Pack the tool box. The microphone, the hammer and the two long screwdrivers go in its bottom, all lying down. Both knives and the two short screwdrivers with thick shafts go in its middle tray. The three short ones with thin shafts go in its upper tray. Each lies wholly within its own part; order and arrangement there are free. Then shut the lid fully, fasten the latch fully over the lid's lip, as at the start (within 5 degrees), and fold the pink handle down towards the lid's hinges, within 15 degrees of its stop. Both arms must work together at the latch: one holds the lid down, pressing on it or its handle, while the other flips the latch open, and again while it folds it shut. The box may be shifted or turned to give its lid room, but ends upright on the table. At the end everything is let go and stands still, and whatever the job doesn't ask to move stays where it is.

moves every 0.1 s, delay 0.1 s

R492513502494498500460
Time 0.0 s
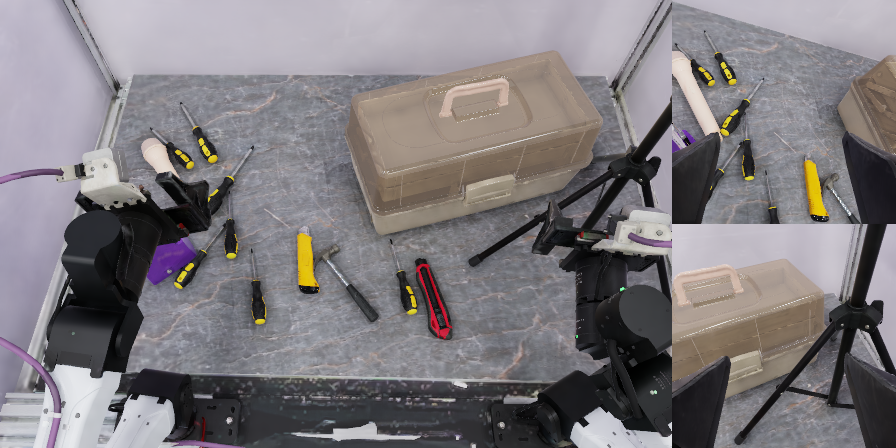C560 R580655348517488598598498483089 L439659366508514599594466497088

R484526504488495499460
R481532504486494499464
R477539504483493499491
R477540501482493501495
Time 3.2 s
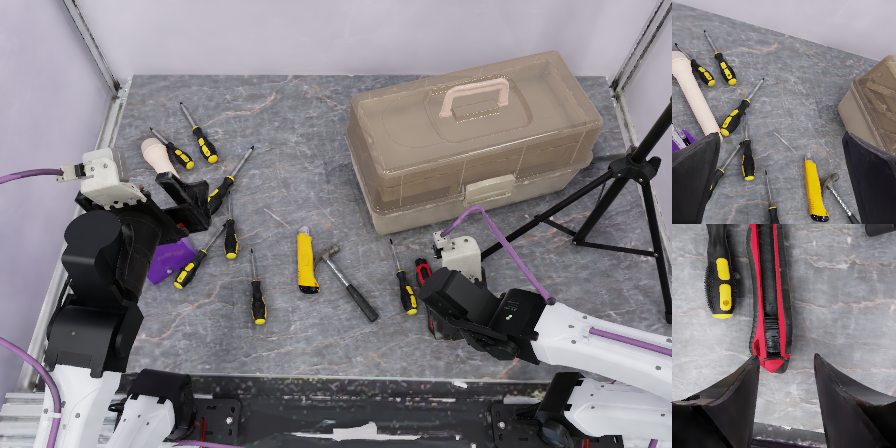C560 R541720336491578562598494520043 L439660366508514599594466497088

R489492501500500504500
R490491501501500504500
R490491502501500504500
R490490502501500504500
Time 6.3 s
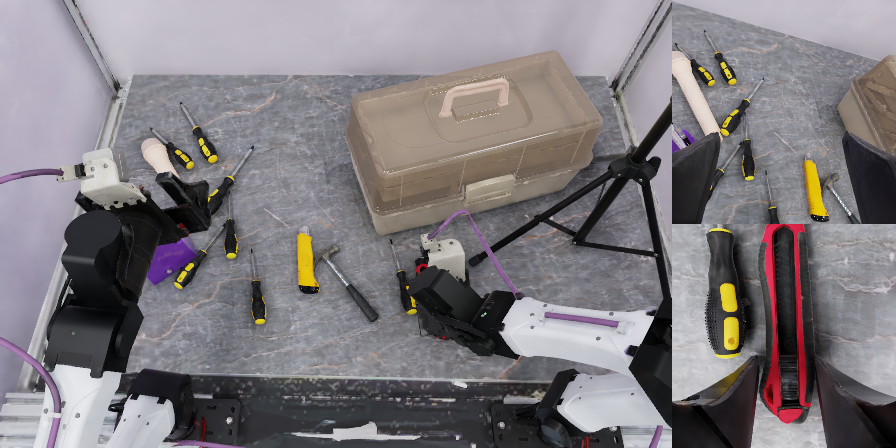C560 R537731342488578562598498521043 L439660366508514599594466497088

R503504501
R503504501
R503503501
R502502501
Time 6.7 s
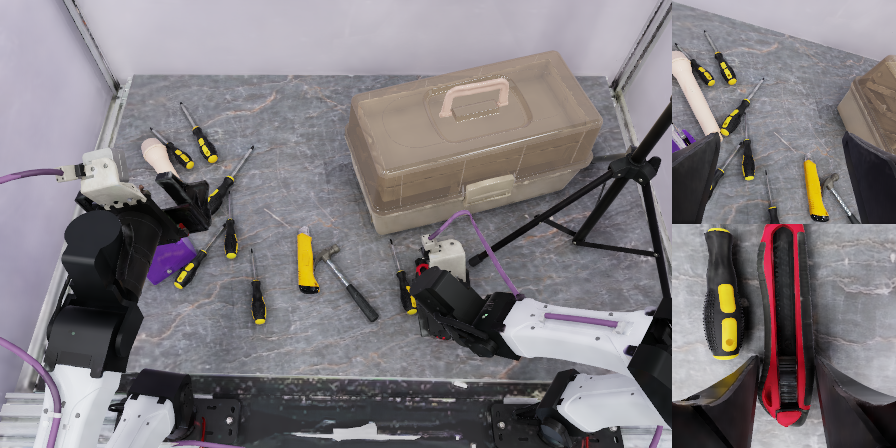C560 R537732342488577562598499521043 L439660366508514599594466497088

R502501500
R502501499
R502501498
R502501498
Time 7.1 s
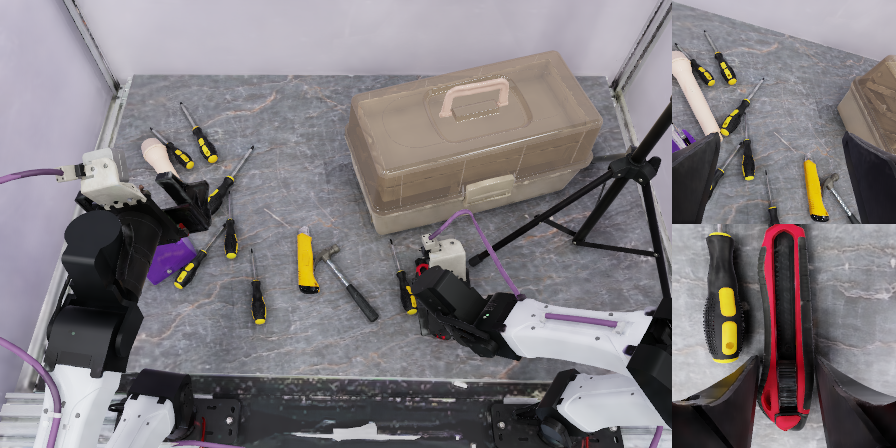C560 R537732342487577563598499522043 L439660366508514599594466497088

R502501498
R502501498
R502501498
R502501498
R502501498
R502501499499500499460
R502501499499500499460
R502502499499500499461
R501501499499500499461
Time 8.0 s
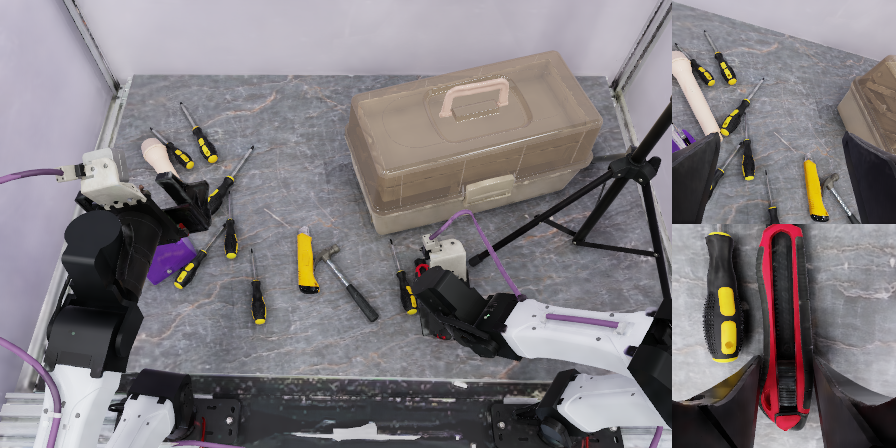C560 R537732342487577563598499522040 L439660366508515599594466497088

R501501499499500499461
R501501499
R501501499
R501501499
R501501499
R501501499
R501501499
R503485493
R504469487
R512463480500493500490
R512460481502489503490
R506468489504489505490
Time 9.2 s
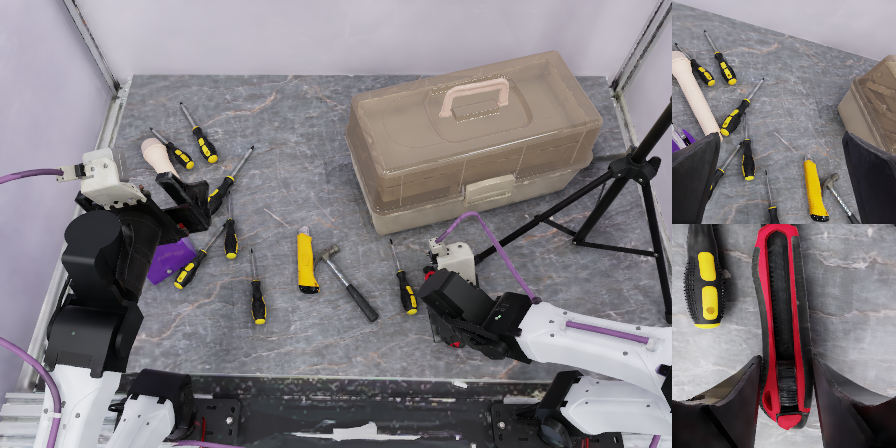C560 R542727337489580559597496524039 L439660366508515599594466497088

R505489492503489503490
R503508495502491501490
R502516496502492501490
R498511500504493503490
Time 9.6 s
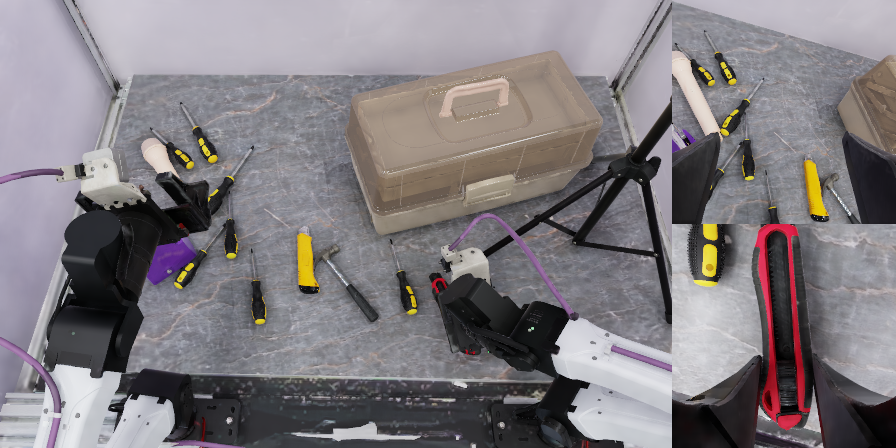C560 R546726331484581556594496533039 L439660366508515599594466497088

R489502507507495506490
R484497513508497509490
R482496515509498509490
R483497515508499509490
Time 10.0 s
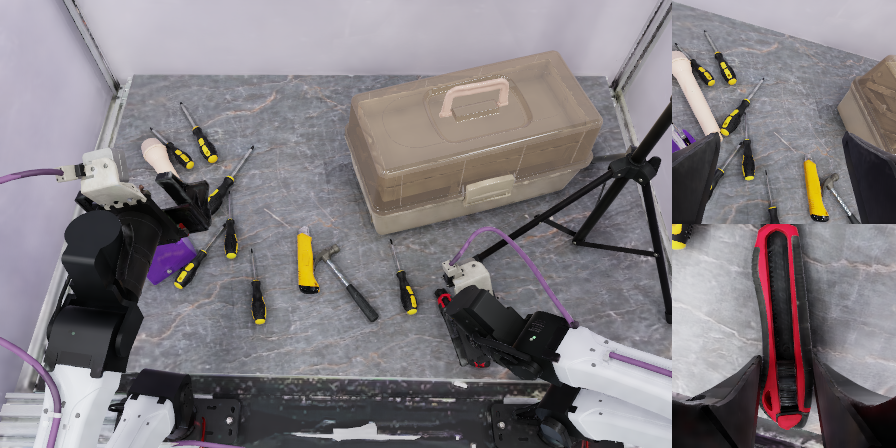C560 R549731328484583553593494537039 L439660366508515599594466497088

R483499514508498508490
R485500513507499507490
R485499512507499507490
R487498511506499507490
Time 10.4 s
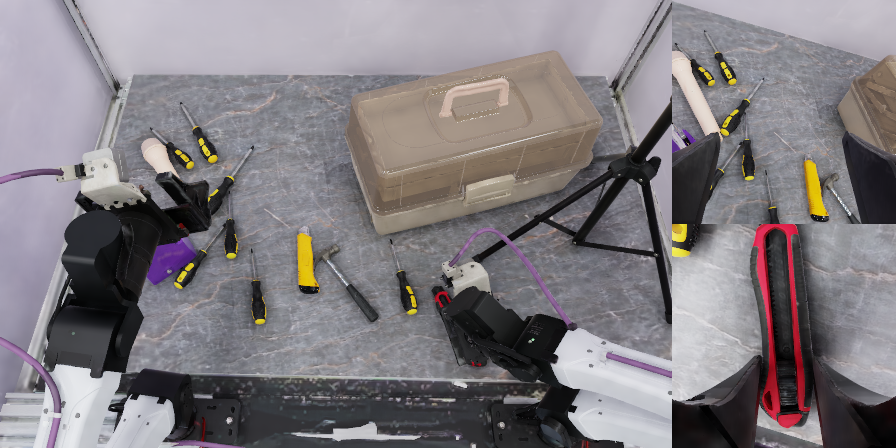C560 R548732329482582555593496537039 L439660366508515599594466497088

R489497510506499506490
R490497509505499505490
R491498508505499504490
R491498507504499504490
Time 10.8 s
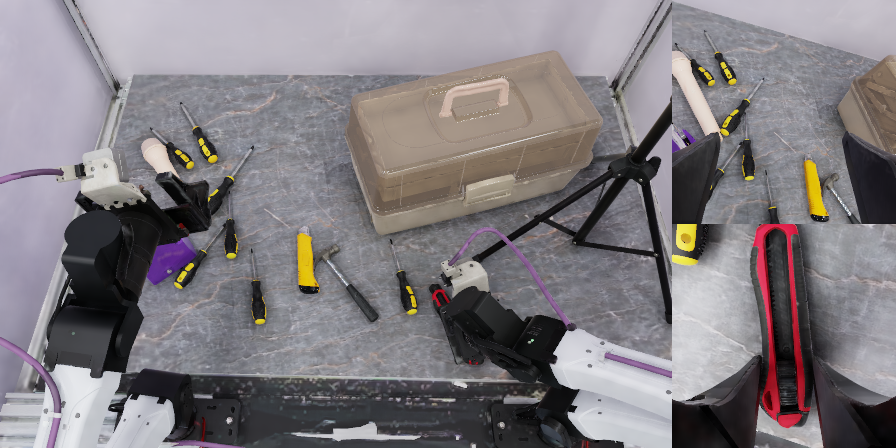C560 R547732330480581556593497537039 L439660366508515599594466497088

R492498507504499504490
R492497507504500504490
R492497507504500504490
R492497507504500504490
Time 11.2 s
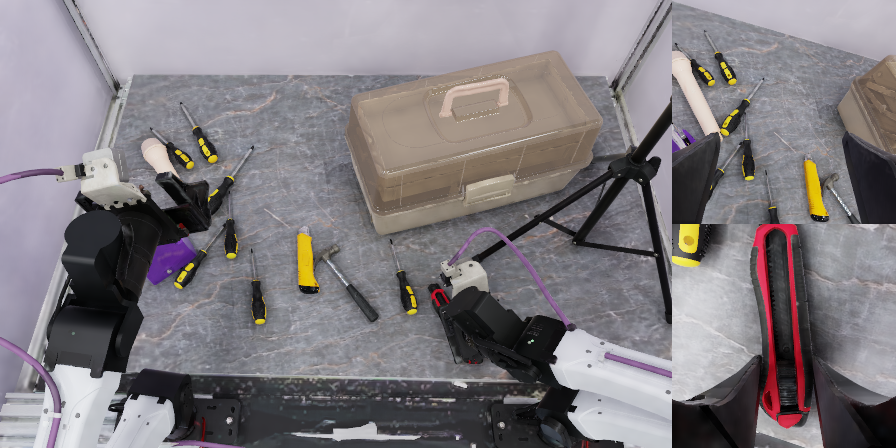C560 R546732330480580556593497538039 L439660366508515599594466497088

R493497507504500504490
R493496507504500504490
R492496507504500504490
R493497507504500504490
R493497507504500504490
R493497507504500504514
R493497506504500504512
R493498506504500504512
R494498505503500503500
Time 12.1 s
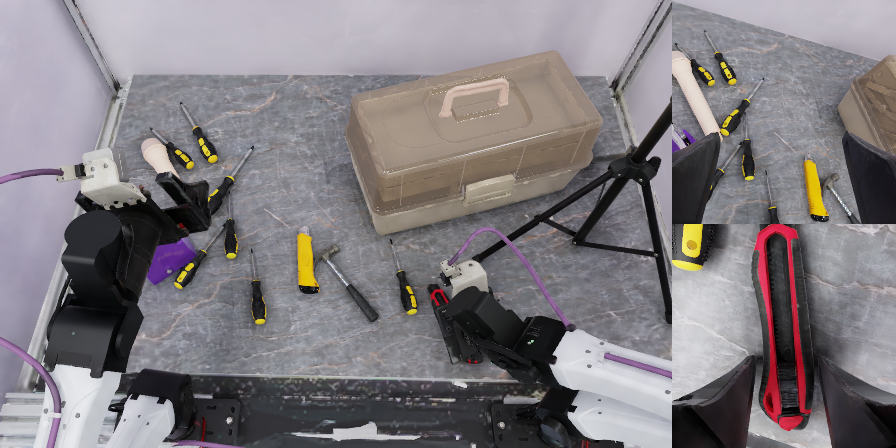C560 R546732331479579557593498538050 L439660366508515599594466497088

R496498504
R498498503
R499498502
R499482502
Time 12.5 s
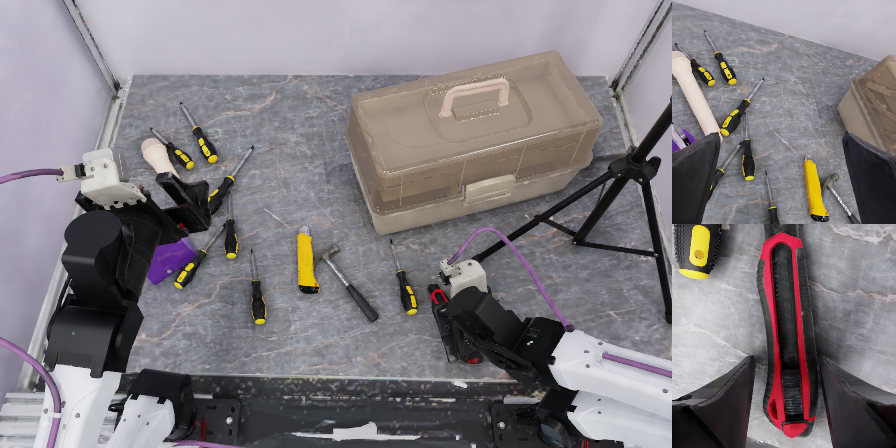C560 R545732332477578558593499538050 L439660366508515599594466497088

R498466502
R490453507501502501500
R480443514502504503500
R472455518502507502500
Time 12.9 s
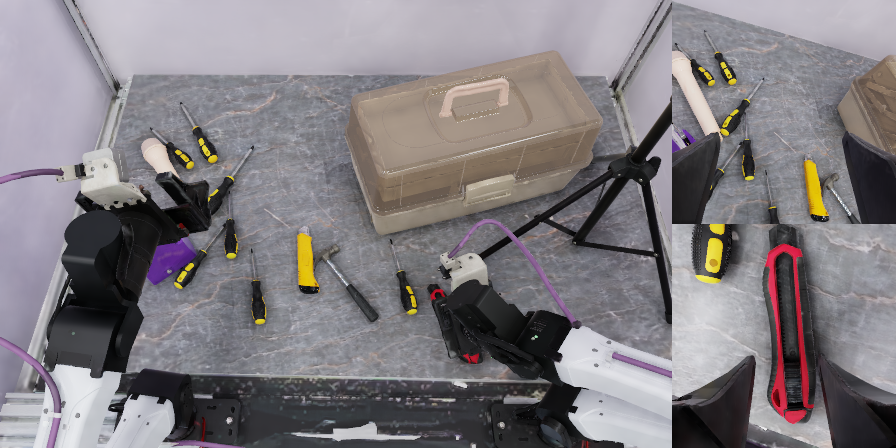C560 R543725333477578559593499538050 L439660366508515599594466497088

R472471517501509500500
R473482515501509500500
R482486511501508500500
R483486511503508502500
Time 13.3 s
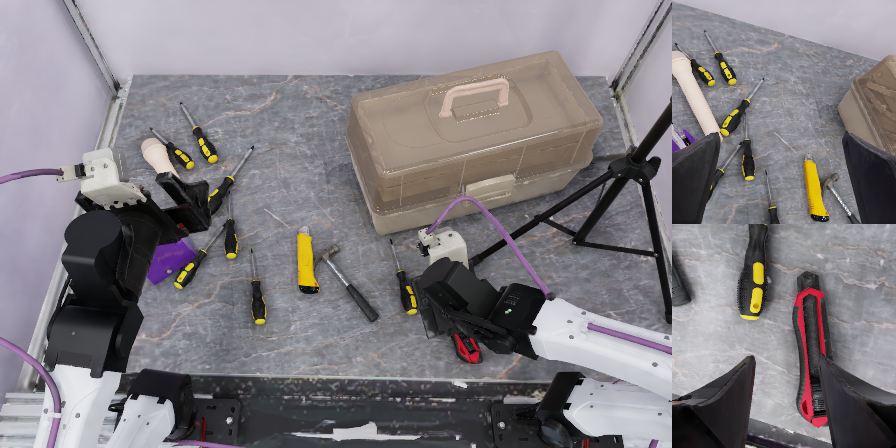C560 R535719338481579559594497534050 L439660366508515599594466497088

R482488511503508503500
R482493510502507502500
R482494510502507503500
R482490510503506504500
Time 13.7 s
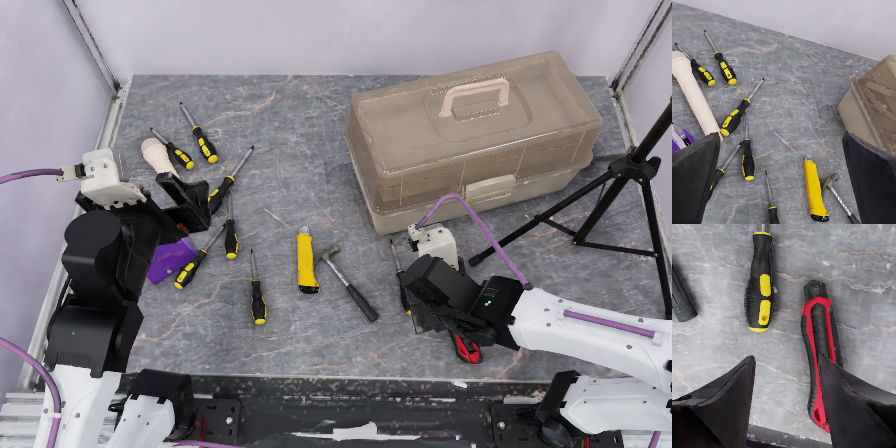C560 R533720339486580558595496529050 L439660366508515599594466497088

R480487511504506505500
R480487511504505505500
R481488511504505505500
R482489510504505505500
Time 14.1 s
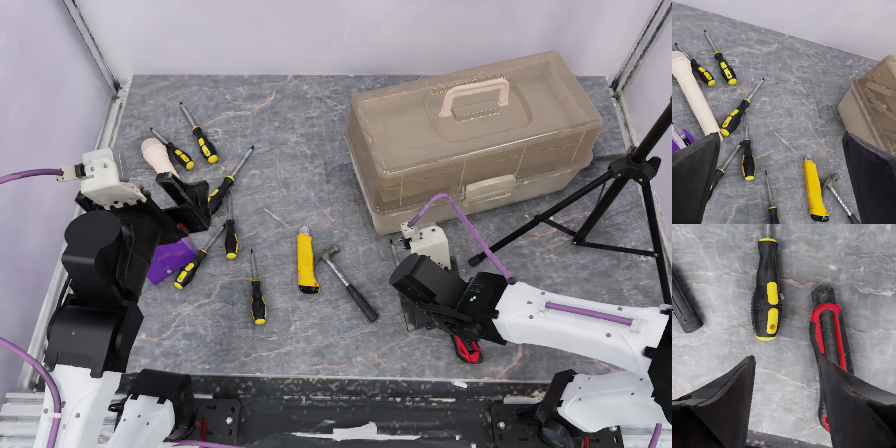C560 R530721340488581558596495526050 L439660366508515599594466497088

R484487509505504505500
R486486508505503505500
R488485507505503505500
R489485507504503505500
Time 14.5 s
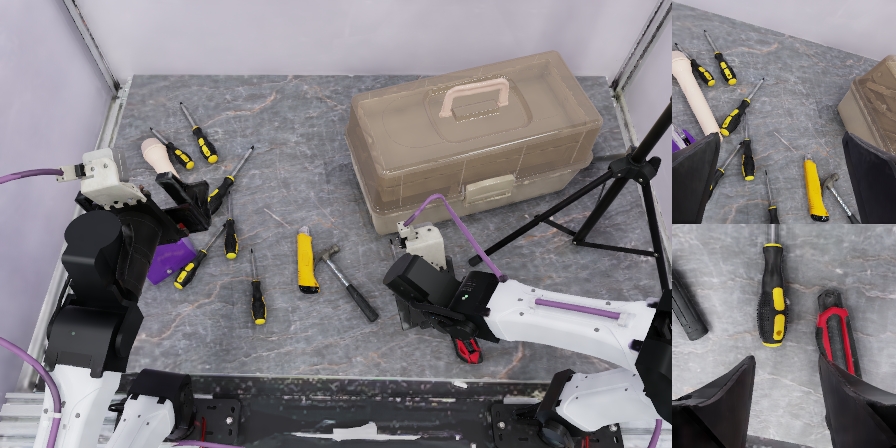C560 R529722341489580558597495525050 L439660366508515599594466497088

R489485507504503504500
R489485507504502504500
R491487506504502503500
R496494503
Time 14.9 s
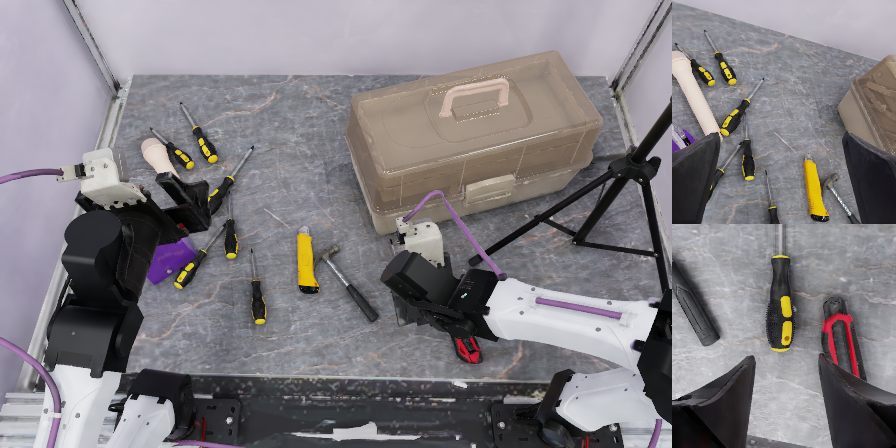C560 R527719343487579561597498523050 L439660366508515599594466497088

hold
hold
hold
hold
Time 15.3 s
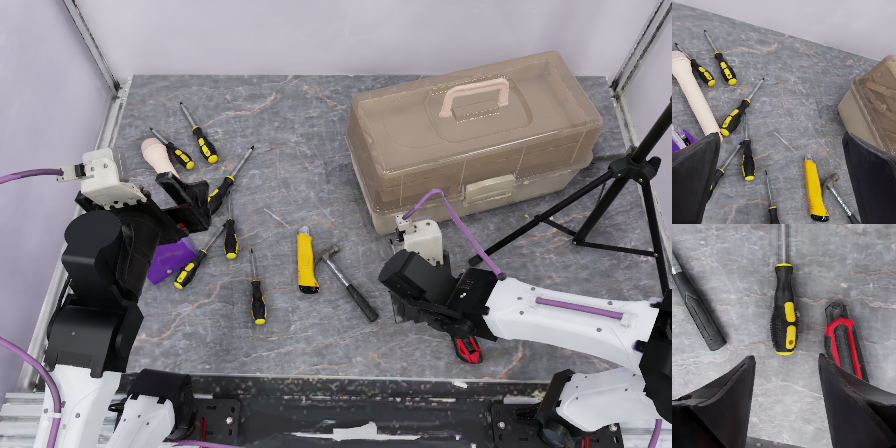C560 R526718343488577562598498522050 L439660366508515599594466497088

R499511503499501500496
R498520506499502500500
R498520507
R500522507
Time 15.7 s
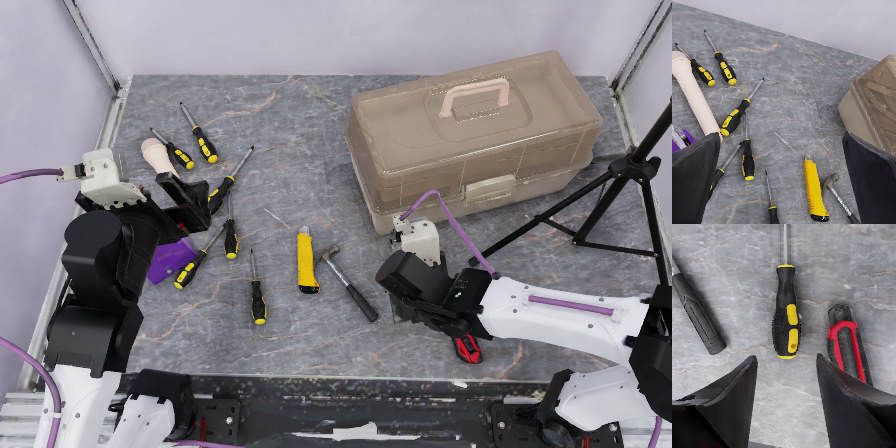C560 R525720344488578562598497522047 L439660366508515599594466497088

R503521507500502501500
R504522506
R506519504
R505516504
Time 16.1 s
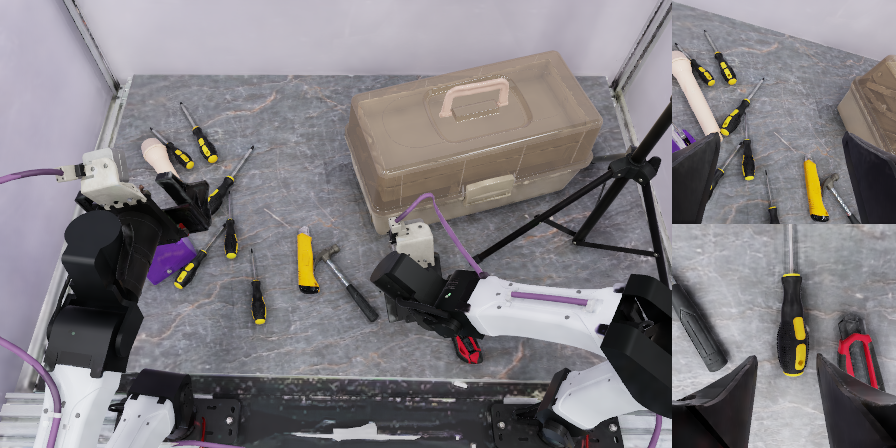C560 R524725346489577562598498520047 L439660366508515599594466497088

R505514503
R506516503
R507518501
R507518501
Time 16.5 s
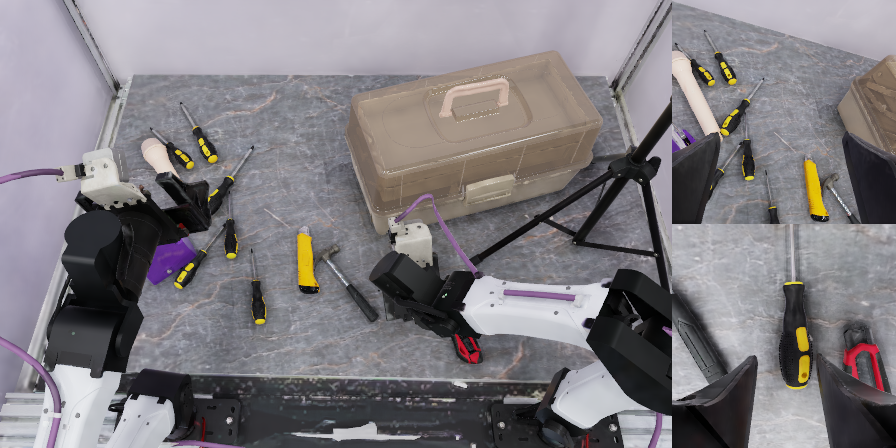C560 R523727347488577563598499519047 L439660366508515599594466497088

R506517501
R506514501
R507511499
R508509498
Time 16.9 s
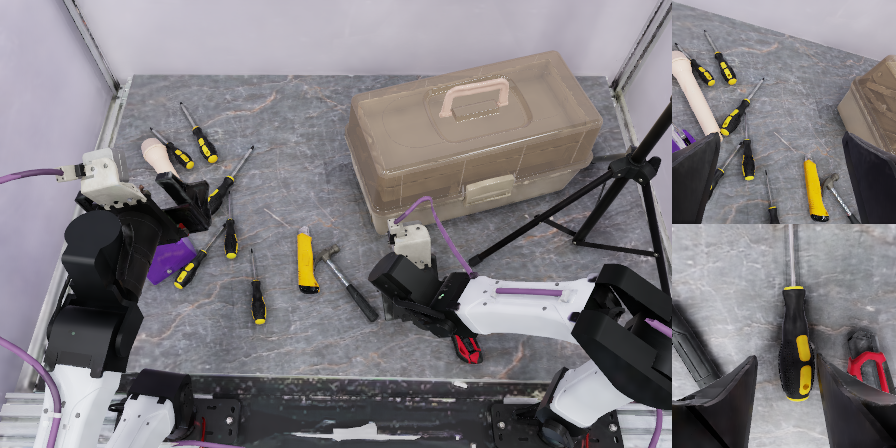C560 R523730348489577563598499518047 L439660366508515599594466497088

R508508497
R509508497
R509509497
R508507497
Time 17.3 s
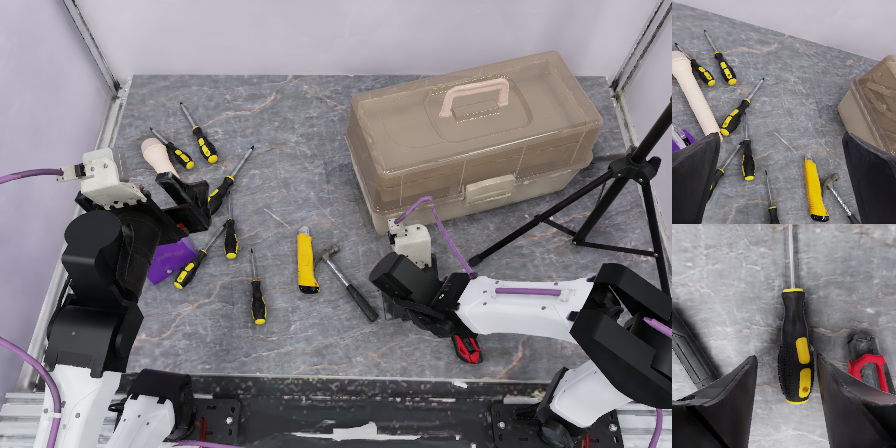C560 R524731349489577563598499518047 L439660366508515599594466497088

R503504497
R499501498
R499500498
hold
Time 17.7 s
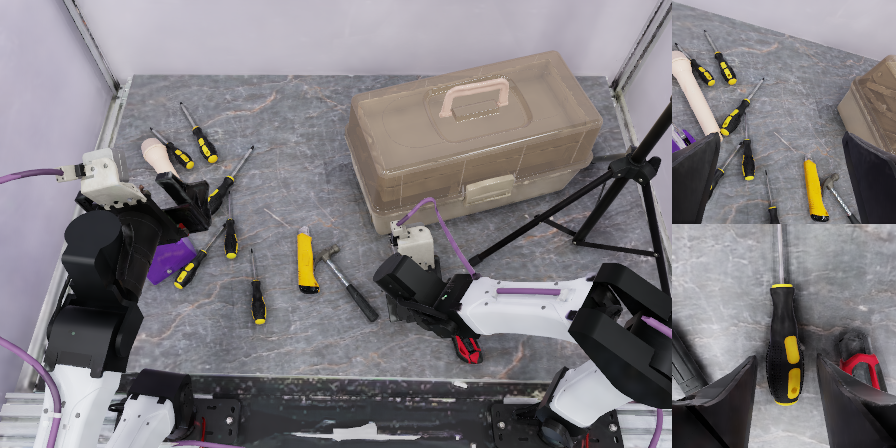C560 R525732348489577562598498519047 L439660366508515599594466497088

hold
hold
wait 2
R501500499500501500460
R501500499500501500460
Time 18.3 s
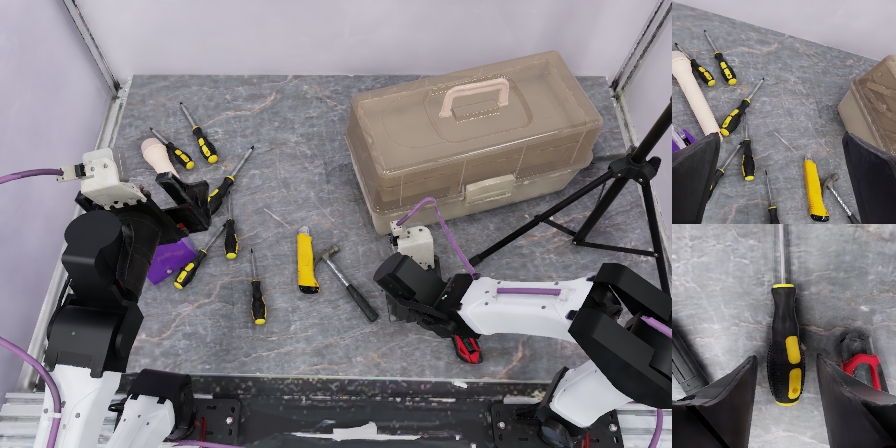C560 R525732348489578562598499520041 L439660366508515599594466497088

R501500500500501500465
R502500500500501500477
R502500500500501500476
R502500500500501500476
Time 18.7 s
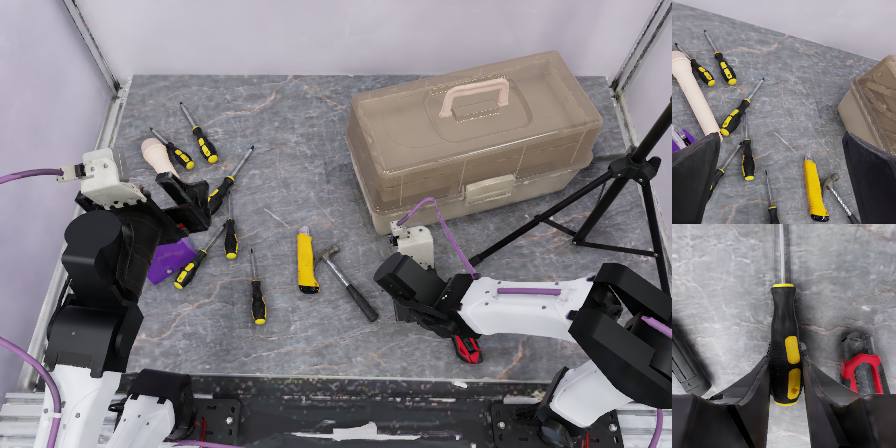C560 R525732348489578562598499520024 L439660366508515599594466497088

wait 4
R500482491
R500464483501502500490
R494460472501505500490
R485461467502508502490
R484473472502510501490
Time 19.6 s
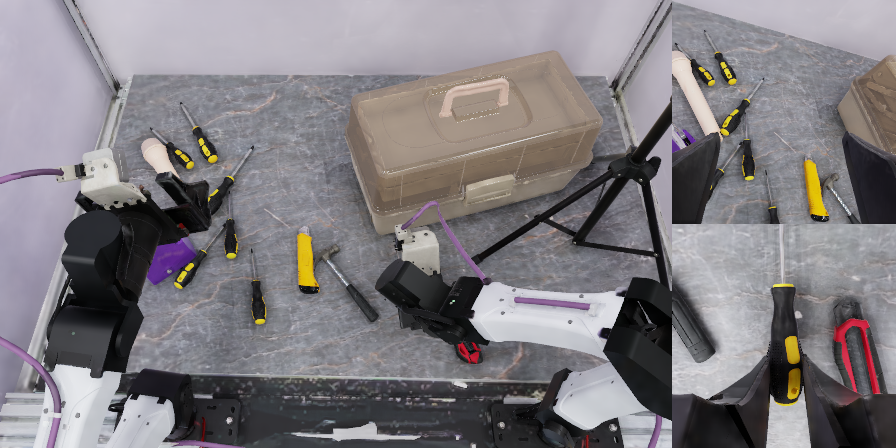C560 R525725342489579561598499519024 L439660366508515599594466497088

R493495476501512499490
R499506482502512498490
R499512486503511498490
R497512489503508499490
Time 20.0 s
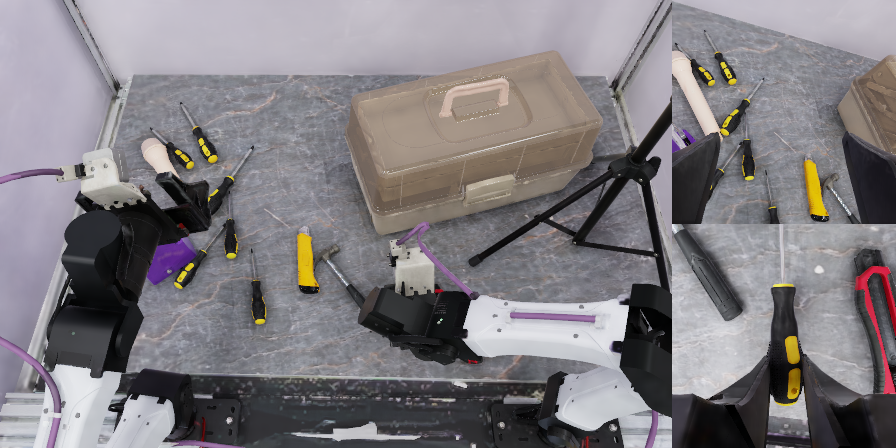C560 R522724332493579560599500512024 L439660366508515599594466497088

R497506495504506500490
R498507500504505500490
R499509502504503499490
R500512502504502497490
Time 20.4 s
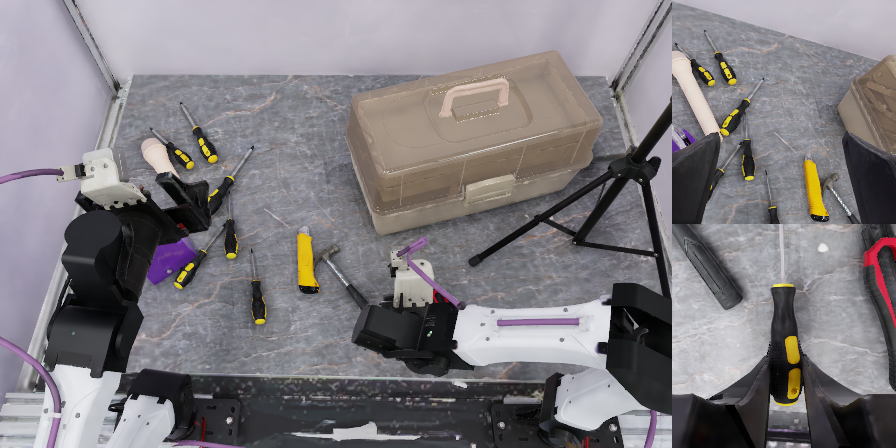C560 R521726330496579561600501506024 L439660366508515599594466497088

R498511502504501498490
R495509503504500500490
R494508504504500501490
R494508504504500501490
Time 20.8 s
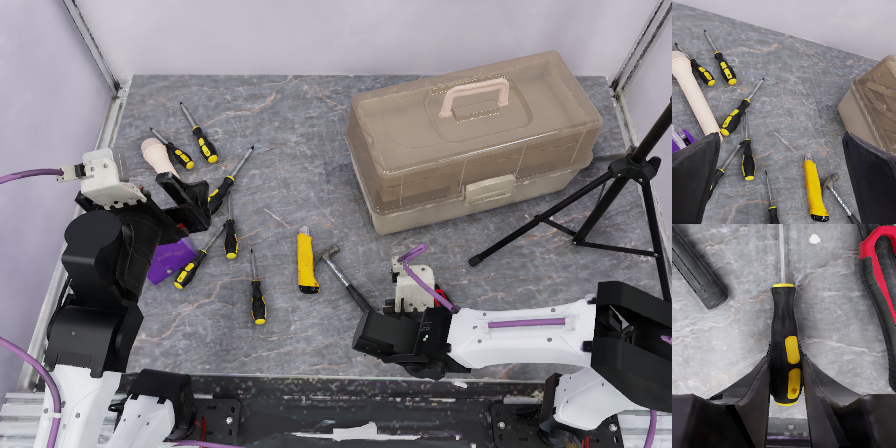C560 R523730329498580561600498505024 L439660366508515599594466497088

R493505504504500500490
R493503504504500500490
R493501504504500500490
R494500504504500500490
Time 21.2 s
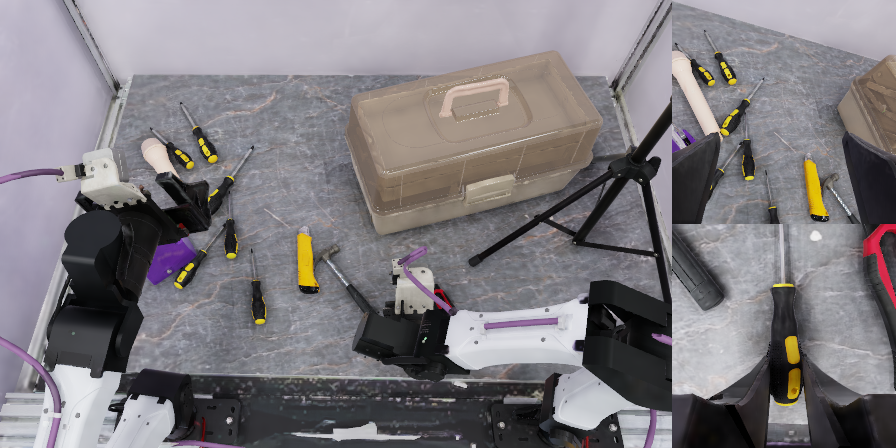C560 R523731329498580561600499505024 L439660366508515599594466497088

R494499504504500500490
R494499504504499500490
R494499503504499500490
R495498503
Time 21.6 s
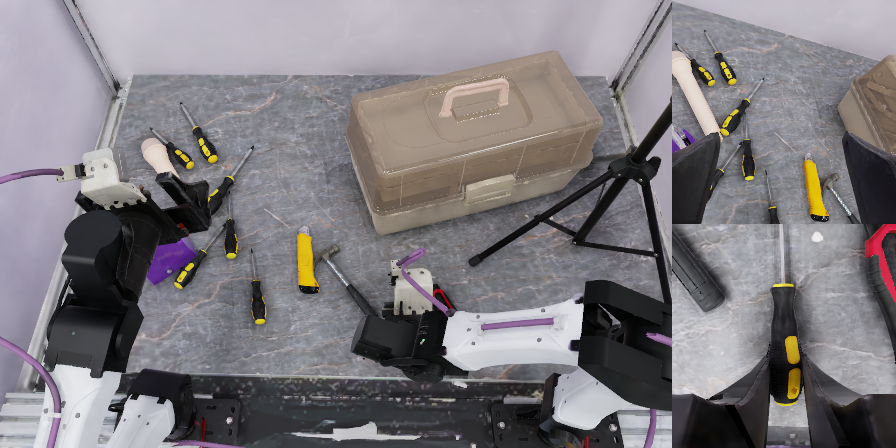C560 R522732329499579562600498505024 L439660366508515599594466497088

R496497503
R497497502
R498498501
R498498501
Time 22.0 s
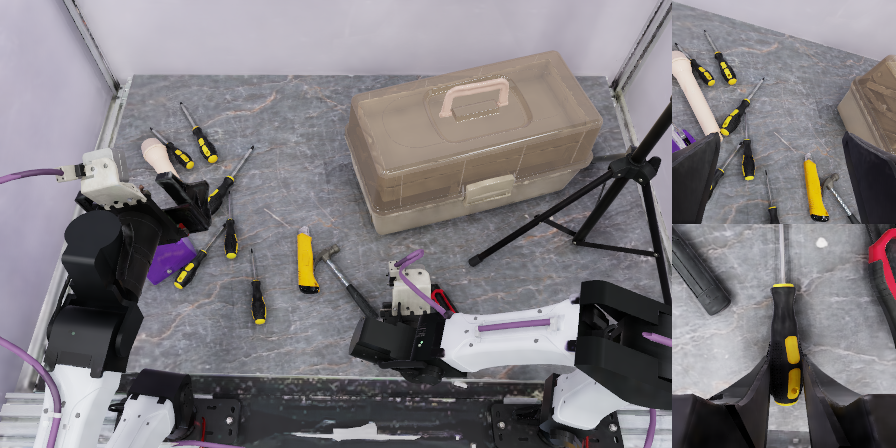C560 R521732330498577564600498505024 L439660366508515599594466497088

R498499500
R498499500
R498499500
hold
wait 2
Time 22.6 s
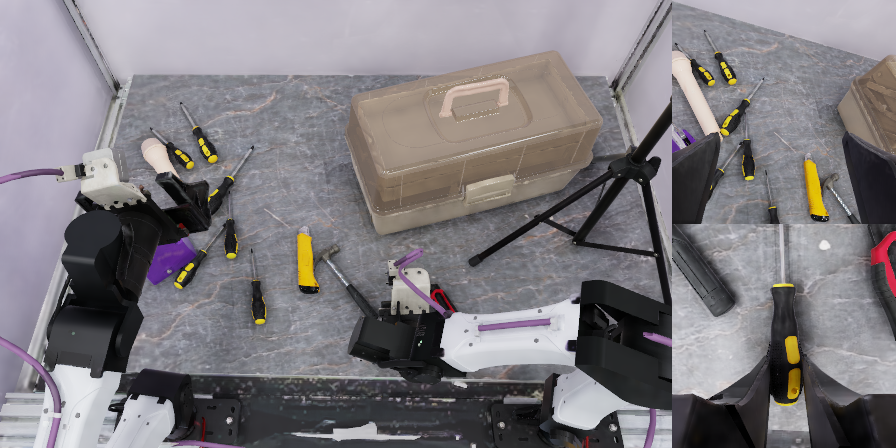C560 R521731330498577564600499505024 L439660366508515599594466497088

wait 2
R501501500499500500514
R501500500499500500511
R501500500499500500510
hold
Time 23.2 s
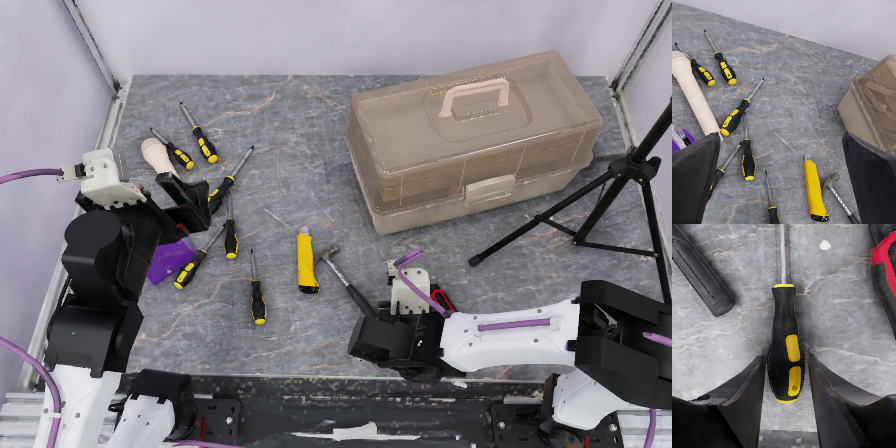C560 R521731330498577564600499505035 L439660366508515599594466497088

hold
hold
R500482500
R499464500
R487452507500497500500
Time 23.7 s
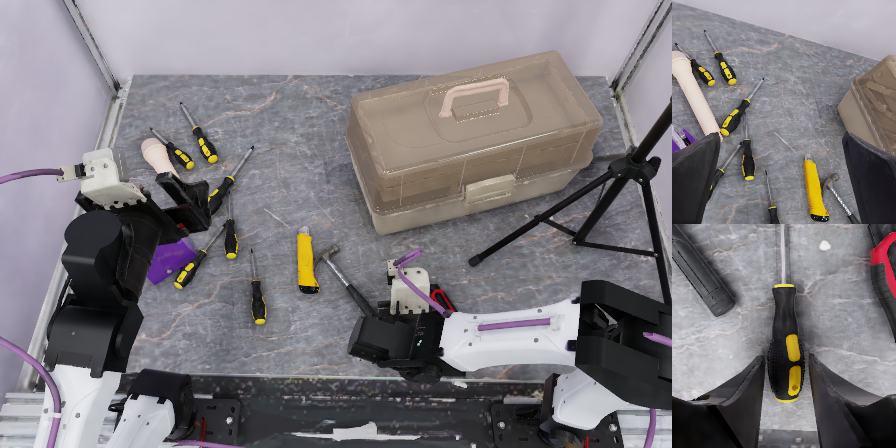C560 R520730330498577564600498505035 L439660366508515599594466497088

R478449513501493499500
R475457522501487497500
R476466527500481495500
R476482529499477493500
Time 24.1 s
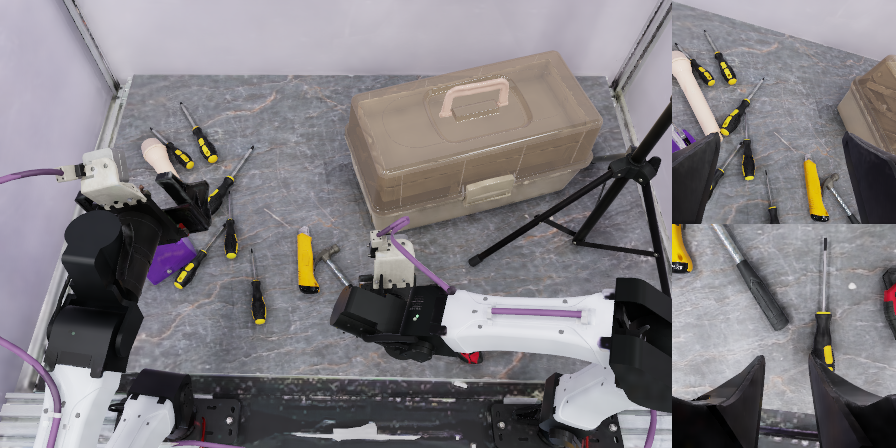C560 R511713336490574566599503511035 L439660366508515599594466497088

R472493529498475493500
R470499522498477495500
R472508519498476498500
R475513516499477501500
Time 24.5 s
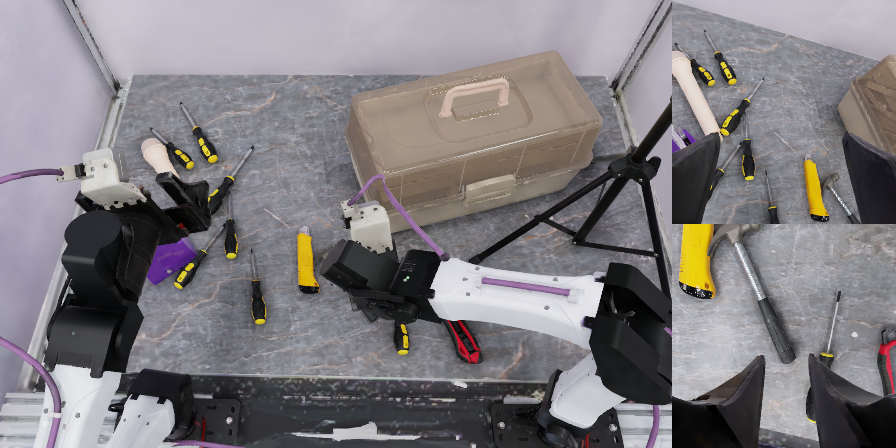C560 R506710346485576563596496528035 L439660366508515599594466497088

R478515516499478502500
R483513511499484502500
R486516507499485501500
R488515505498487501500
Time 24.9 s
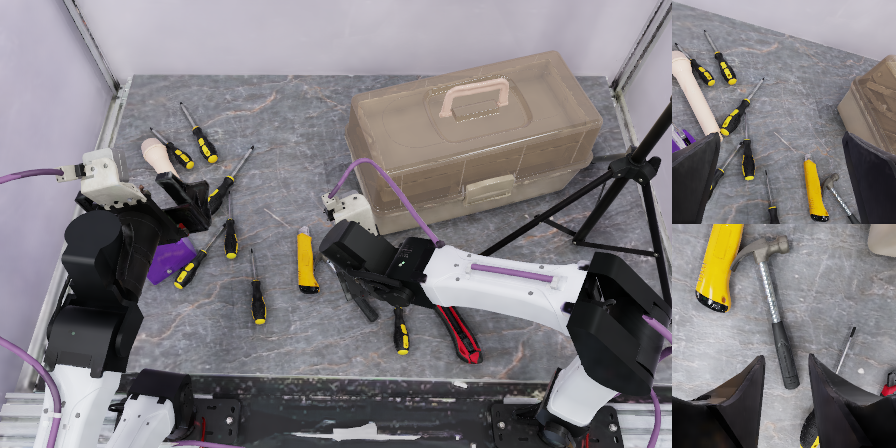C560 R501712352475577559590497543035 L439660366508515599594466497088

R488515505498488502500
R489514504498489502500
R491513504499491502500
R490511503499491502500
